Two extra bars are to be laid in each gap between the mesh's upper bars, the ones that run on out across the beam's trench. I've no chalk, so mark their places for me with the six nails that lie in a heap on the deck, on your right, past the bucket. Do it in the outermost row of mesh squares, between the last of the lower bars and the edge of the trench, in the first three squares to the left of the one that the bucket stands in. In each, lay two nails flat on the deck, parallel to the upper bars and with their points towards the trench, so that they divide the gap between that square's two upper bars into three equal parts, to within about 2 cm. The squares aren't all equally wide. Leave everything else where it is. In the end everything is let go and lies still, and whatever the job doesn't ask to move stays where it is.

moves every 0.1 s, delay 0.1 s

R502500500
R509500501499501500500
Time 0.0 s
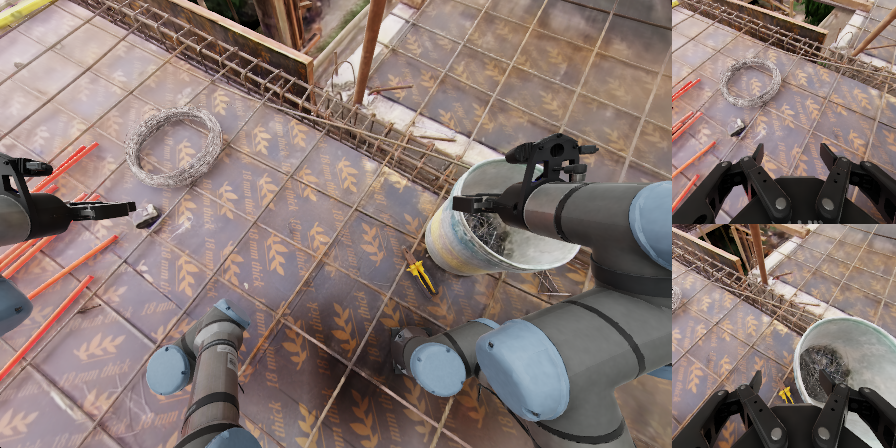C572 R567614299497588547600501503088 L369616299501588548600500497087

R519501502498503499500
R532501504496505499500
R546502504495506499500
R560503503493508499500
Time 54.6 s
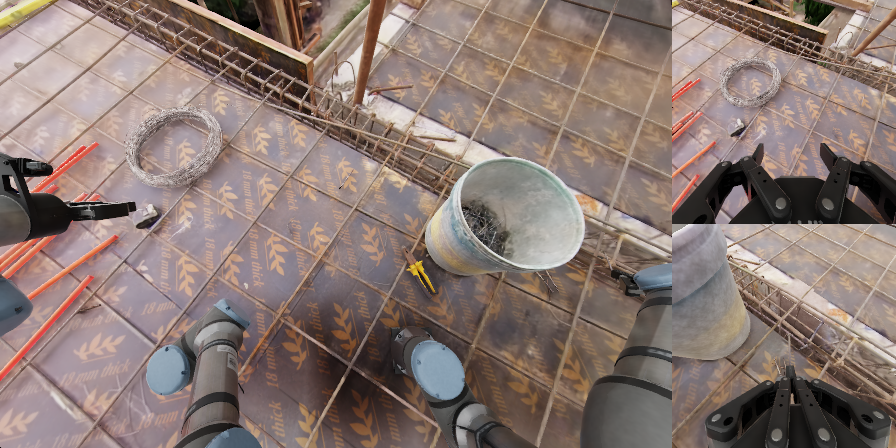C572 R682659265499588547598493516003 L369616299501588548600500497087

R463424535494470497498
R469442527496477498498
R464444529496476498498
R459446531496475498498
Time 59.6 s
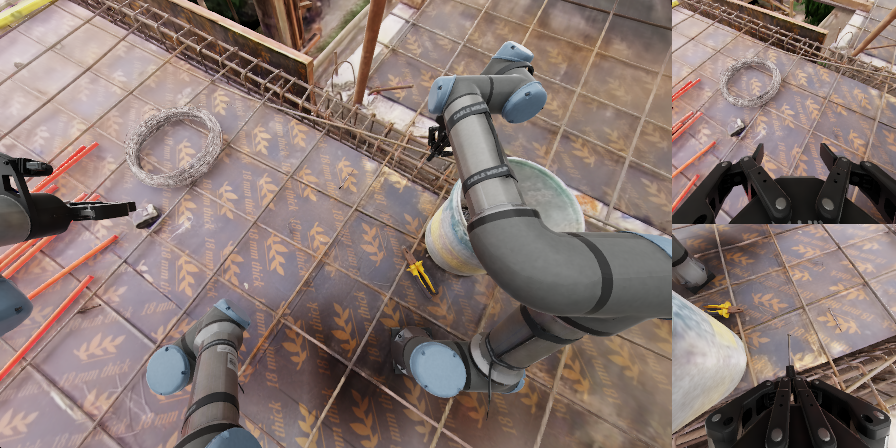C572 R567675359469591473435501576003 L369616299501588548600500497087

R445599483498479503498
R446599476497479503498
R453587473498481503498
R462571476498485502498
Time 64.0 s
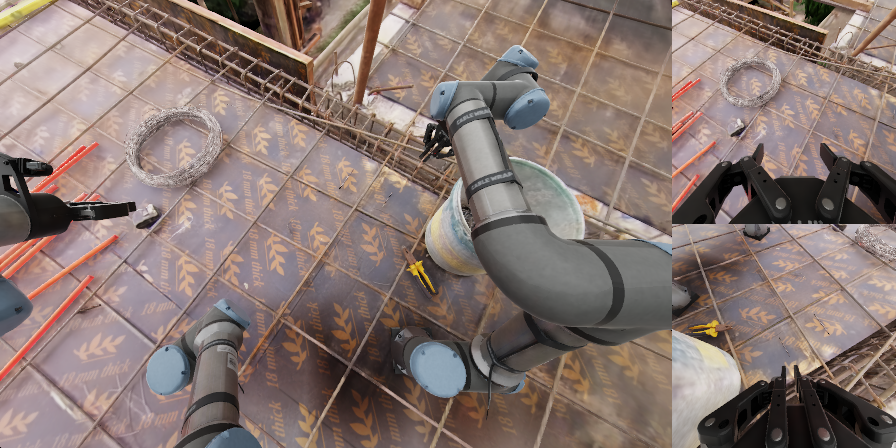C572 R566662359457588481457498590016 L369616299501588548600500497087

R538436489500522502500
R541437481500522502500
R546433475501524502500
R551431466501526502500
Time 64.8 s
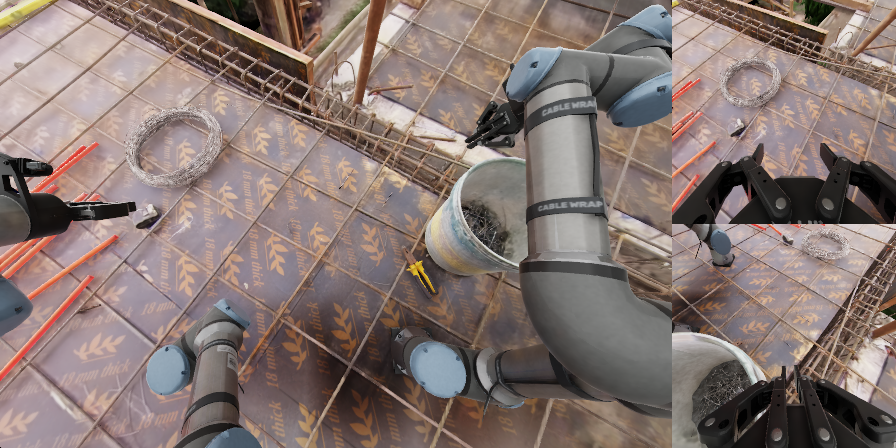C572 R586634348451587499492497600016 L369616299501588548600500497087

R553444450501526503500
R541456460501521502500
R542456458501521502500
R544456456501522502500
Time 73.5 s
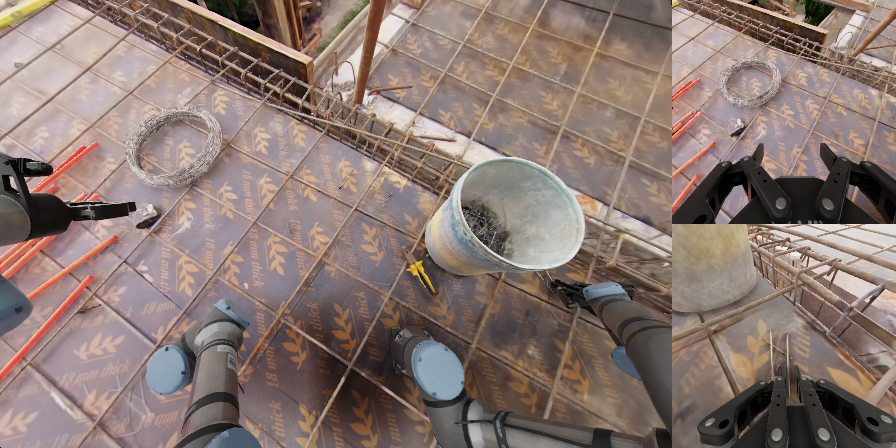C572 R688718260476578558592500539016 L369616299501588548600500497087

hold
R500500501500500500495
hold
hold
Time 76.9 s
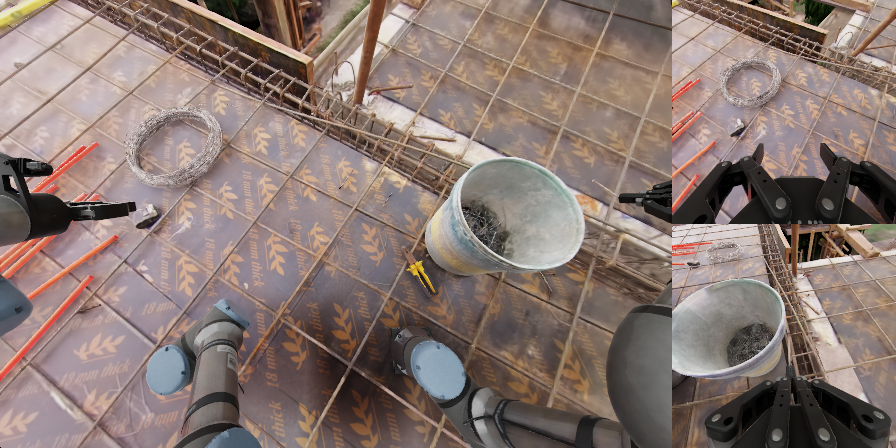C572 R663628308457582537568503573003 L369616299501588548600500497087

R451454524499492499497
R448454524499491499497
R445454524499491499497
R438450526499489499497
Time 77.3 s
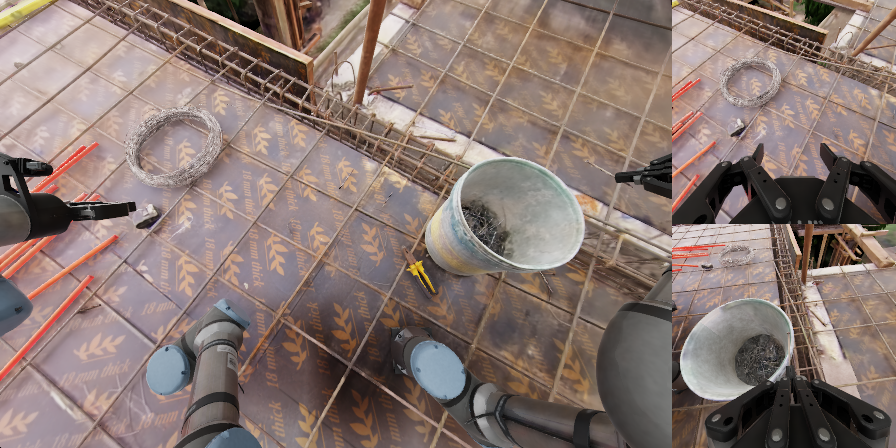C572 R650616315455583532562504578003 L369616299501588548600500497087

R432447528498488498497
R447458521499491499497
R445457522499491499497
R443456522499491499497
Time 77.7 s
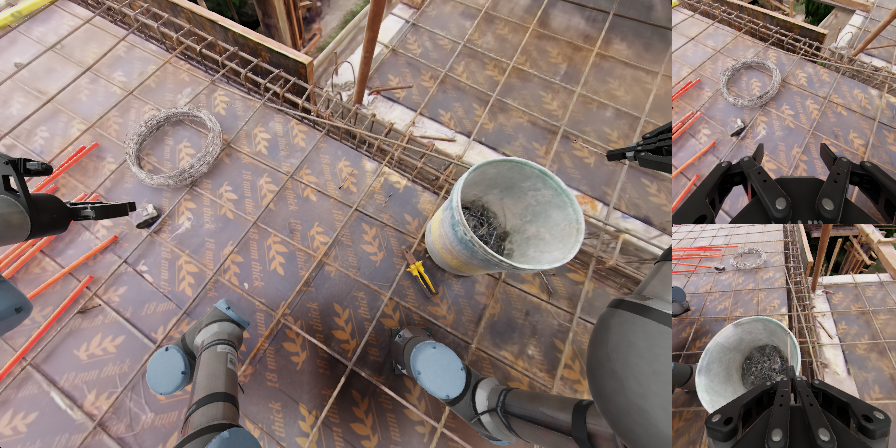C572 R636606321453584527555504584003 L369616299501588548600500497087

R436452525499489499497
R430449527498488499497
R445460521499491499497
R444461522498491499497
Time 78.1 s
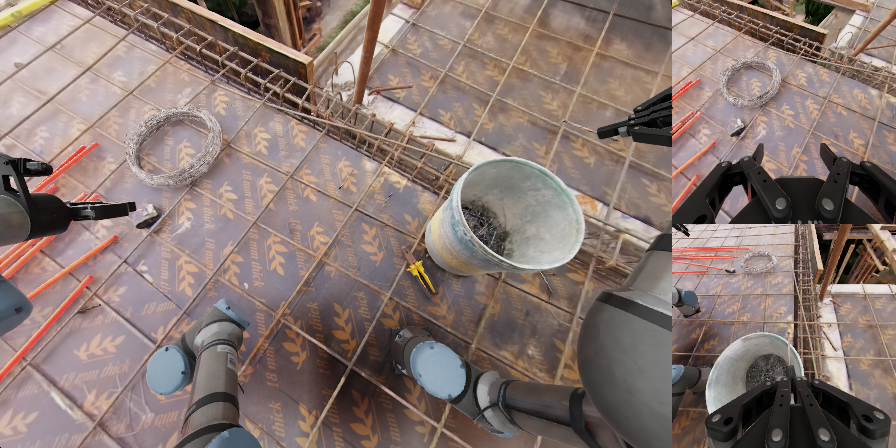C572 R621594328451584522547505588003 L369616299501588548600500497087

R442459522499491499497
R437455525498490499497
R431451527498489499497
R446462521499491500497
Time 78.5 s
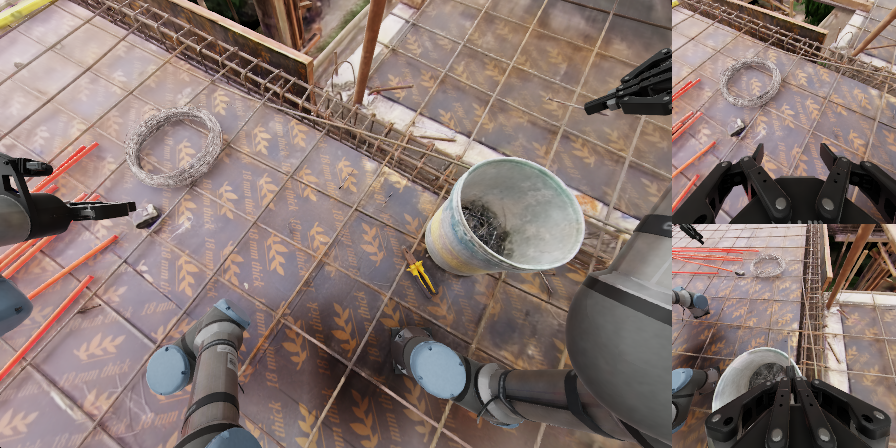C572 R607584334450585517540506591003 L369616299501588548600500497087

R462474514499494500497
R478485507500496500497
R489493503
R495496501
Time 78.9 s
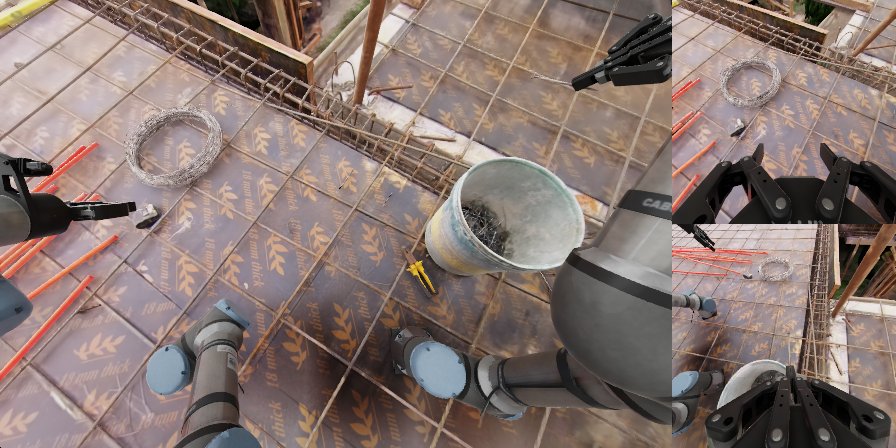C572 R598578338449585514535506593003 L369616299501588548600500497087

R498498500
hold
hold
hold
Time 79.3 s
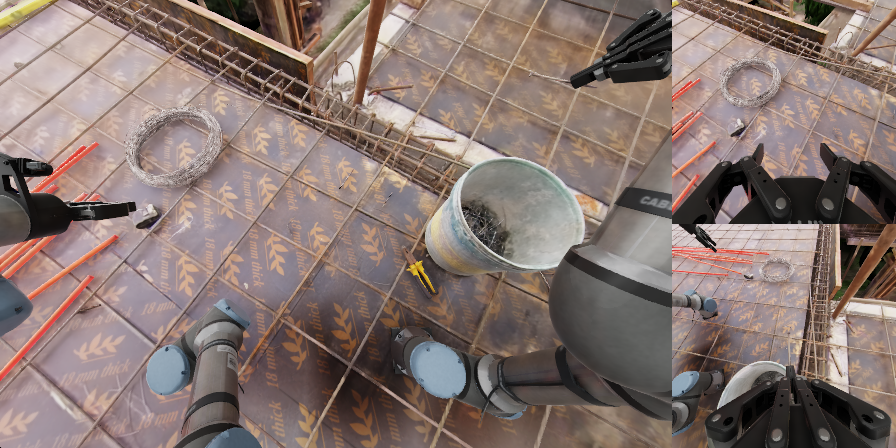C572 R597578338449585513535506594003 L369616299501588548600500497087

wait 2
R500507503499499499497
R498526513499494498497
R494555527498486497497
R487591541497476495497
R478627550496466494497
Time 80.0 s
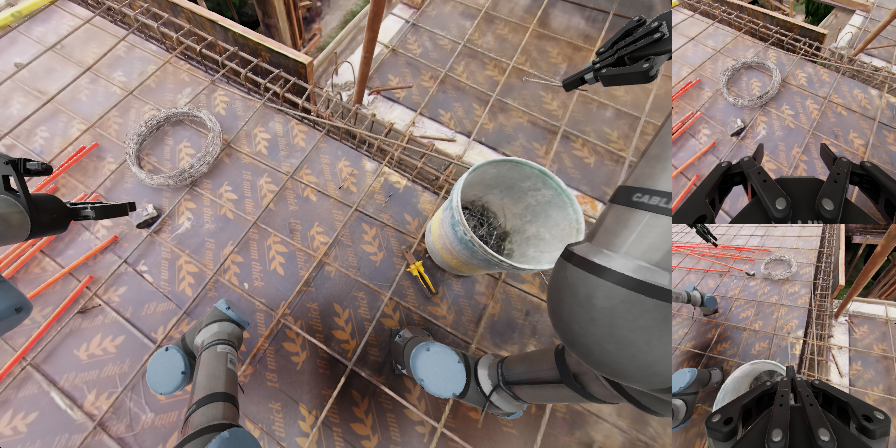C572 R596585342450586509528506596003 L369616299501588548600500497087

R480609541496471495497
R472634539495464495497
R478601527496473497497
R469629524495465497497
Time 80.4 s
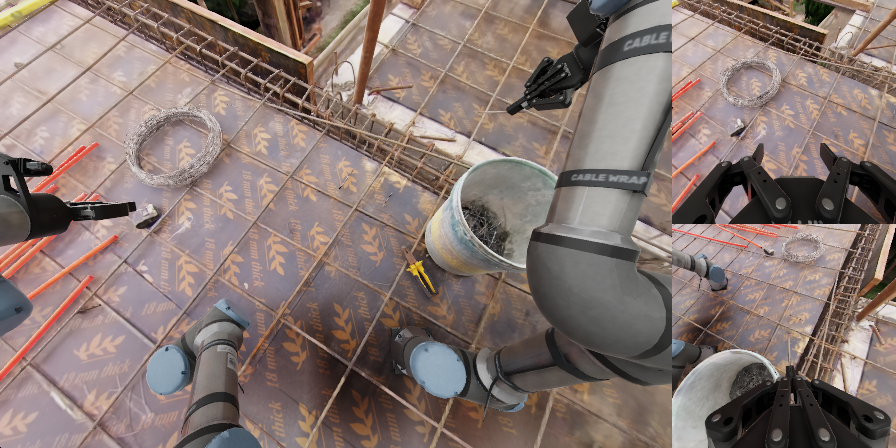C572 R591615352453588493502509600003 L369616299501588548600500497087

R475600516496473498497
R466631511495464498497
R473602505496472499497
R464630497495464500497
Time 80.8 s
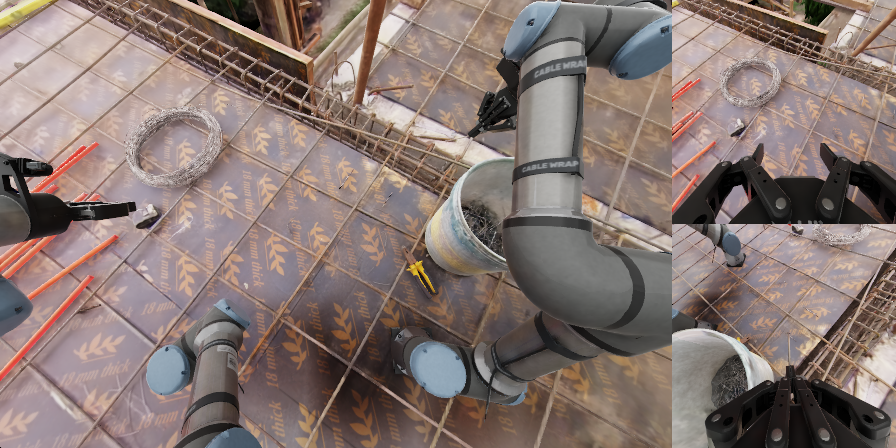C572 R584642357459588478476513596003 L369616299501588548600500497087

R472600495496472500497
R465624484494465501497
R462639471492460502497
R469614473493467502497
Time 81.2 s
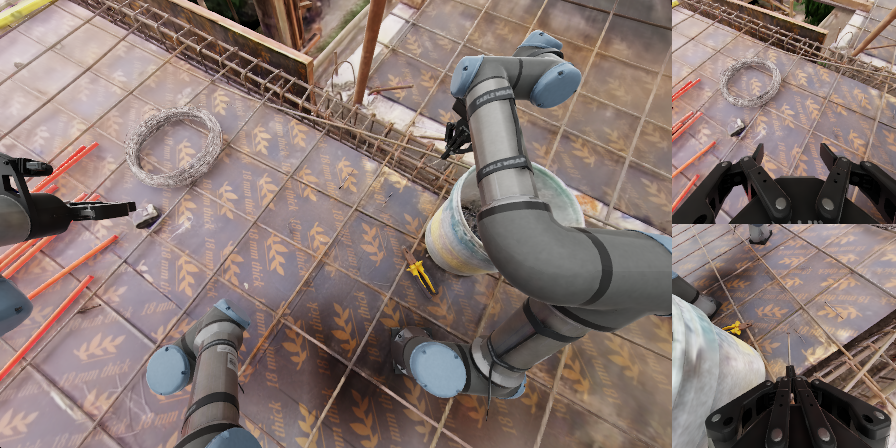C572 R577670355466587464451517586003 L369616299501588548600500497087

R469618463492464503497
R472610458492465503497
R476601456492467504497
R481580462493474503497
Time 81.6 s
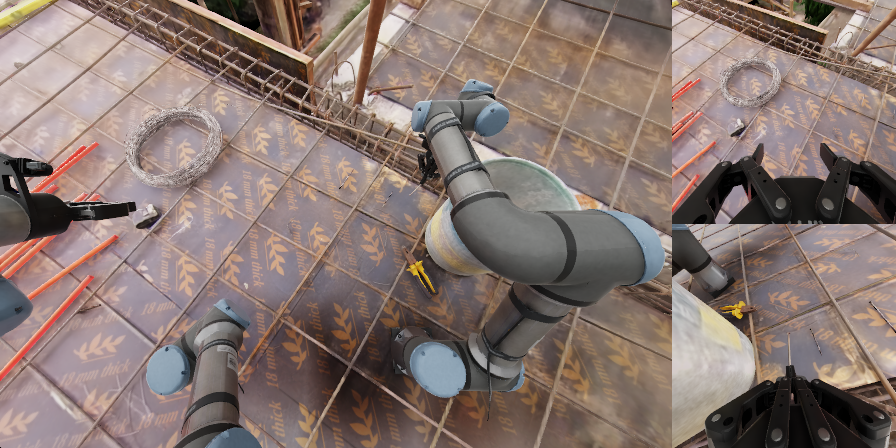C572 R570695347476584451430520569003 L369616299501588548600500497087

R488554472495482502497
R493532483497489501497
R496517491499494501497
R498509496
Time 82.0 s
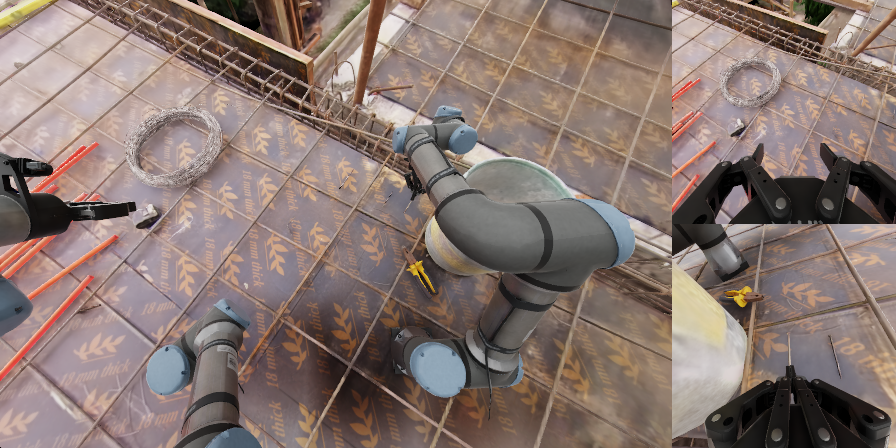C572 R566711340483581444419521554003 L369616299501588548600500497087

R499505498
R500503499
hold
hold
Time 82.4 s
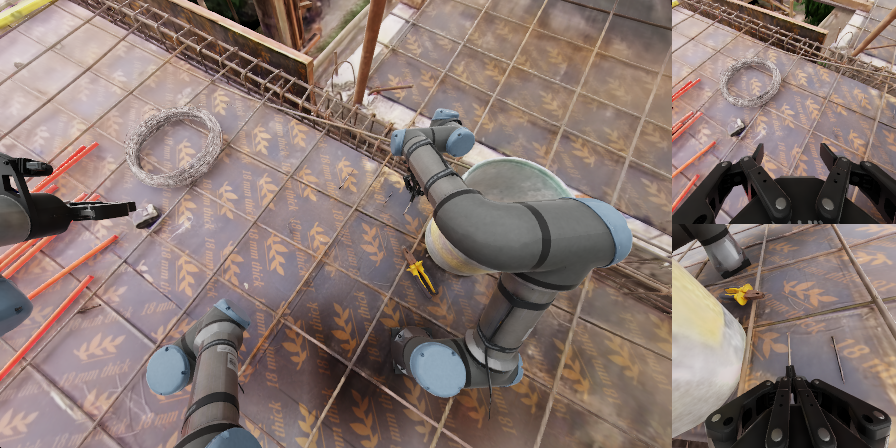C572 R566712339484581444418520553003 L369616299501588548600500497087

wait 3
R502505500
R504510500
R504510500
R504514500
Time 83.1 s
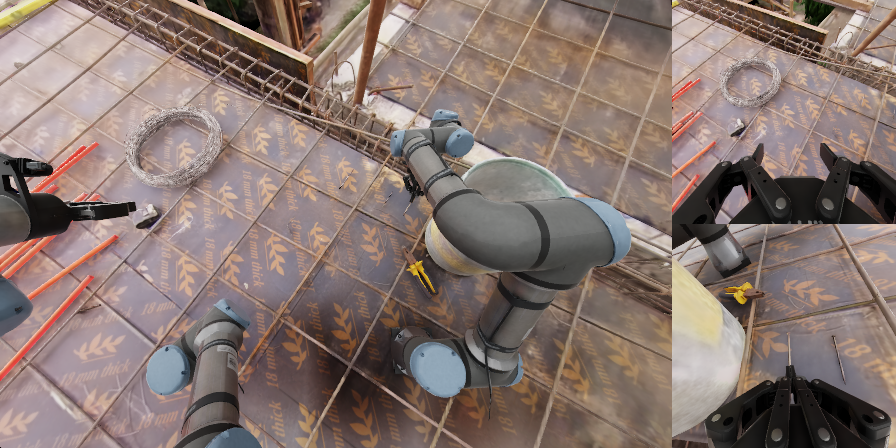C572 R566713339484581444418521553003 L369616299501588548600500497087

R503515500
R502515500
R502513500
R501509499500501500514
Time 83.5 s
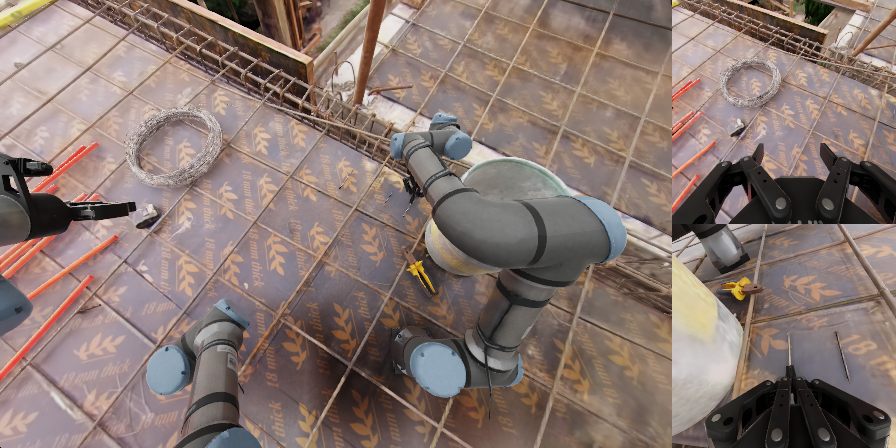C572 R567717339484581444418521553003 L369616299501588548600500497087

R501505499500501500512
R501503499500500500512
R501501500500500500512
R500495500
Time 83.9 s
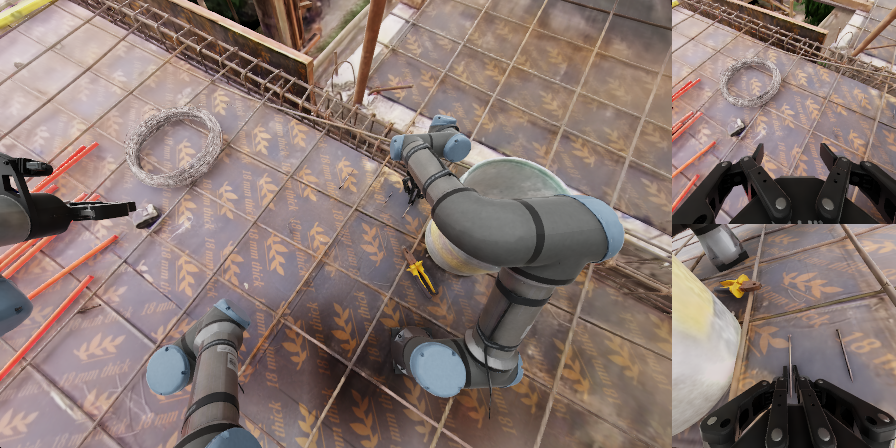C572 R567718339484581444418521553015 L369616299501588548600500497087

R500489500
R501475502
R502461504
R504443512501507500500
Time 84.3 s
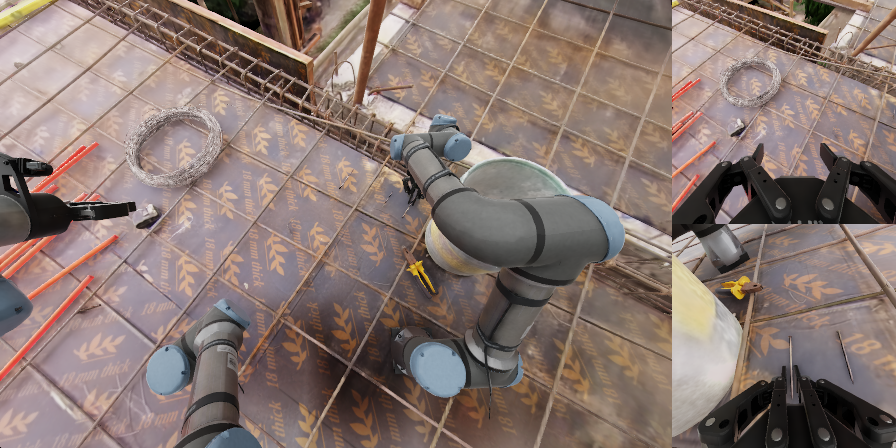C572 R567715339484581443418521553015 L369616299501588548600500497087

R507429518503515501500
R509420526504521501500
R511414531505525502500
R509432525504520501500
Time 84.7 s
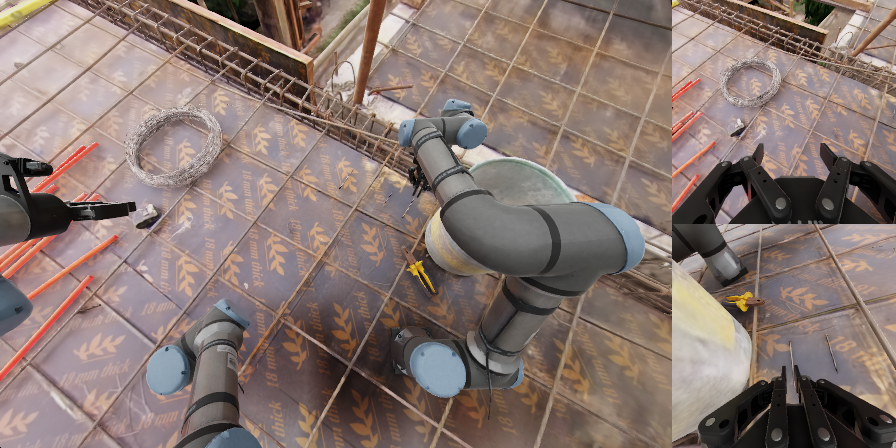C572 R568702343478581446423520561015 L369616299501588548600500497087

R510431528504521502500
R511430530504523502500
R514423532504525502500
R516417534504527502500
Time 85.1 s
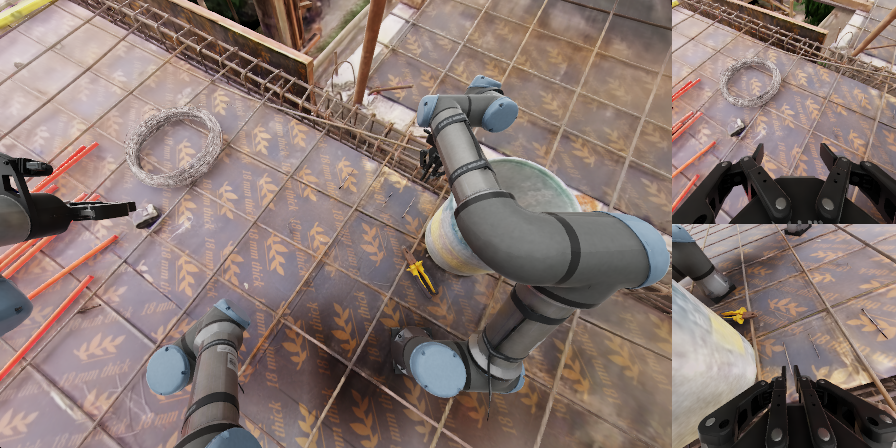C572 R571683351467583455438516576015 L369616299501588548600500497087

R513434526503521502500
R517431520504521502500
R521429515504522502500
R528422507505525502500
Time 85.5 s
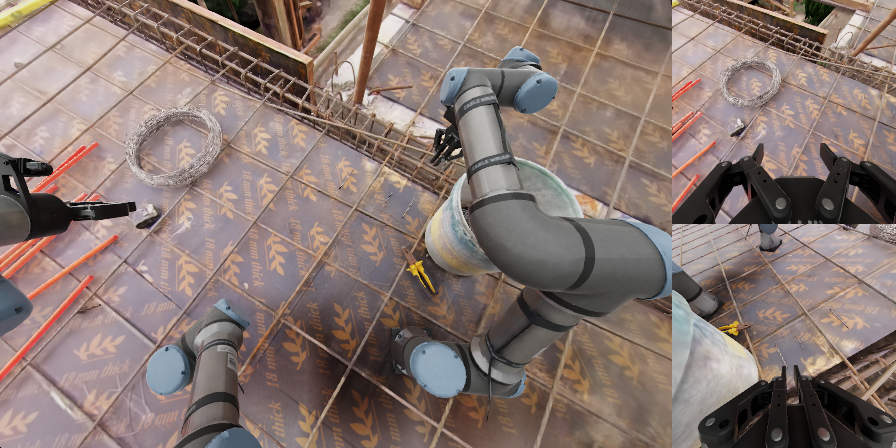C572 R575667357458583465453513587015 L369616299501588548600500497087

R534417501505527502500
R528434498504521501500
R532436489504521502500
R535437481504522502500
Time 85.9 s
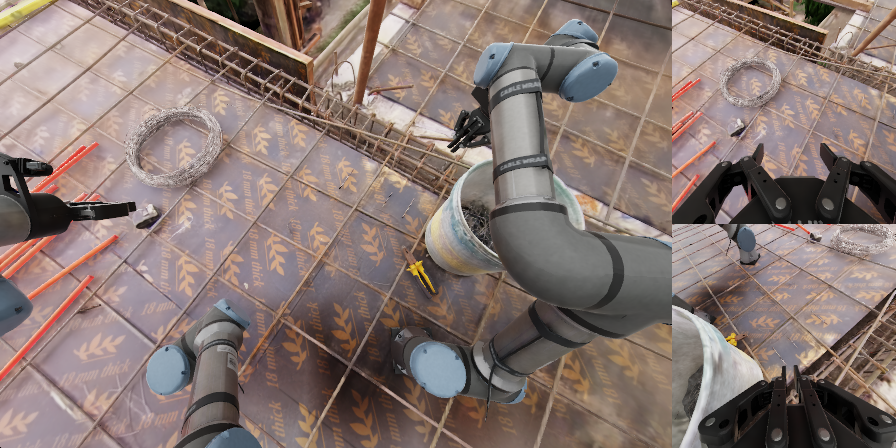C572 R583650357451584477471510595015 L369616299501588548600500497087

R541435471504524502500
R546433464505526502500
R537449469503521502500
R538451465504521502500
